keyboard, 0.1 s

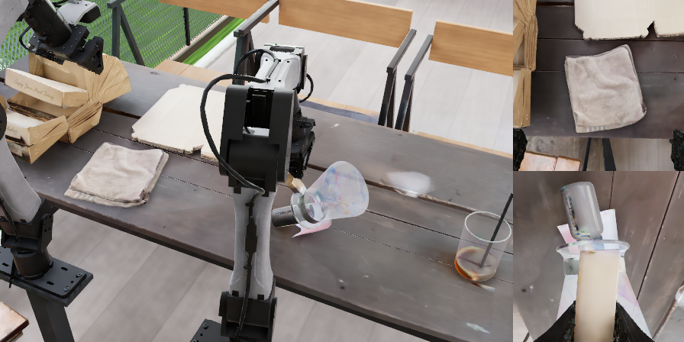R 84 720 921, 22 97 3, 39 -12 92, 22. L -352 564 1066, 20 88 44, 90 1 -43, 94. Camera 877, 0 62 79, 100 0 0

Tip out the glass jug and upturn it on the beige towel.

R> d2 r1 s1 x22
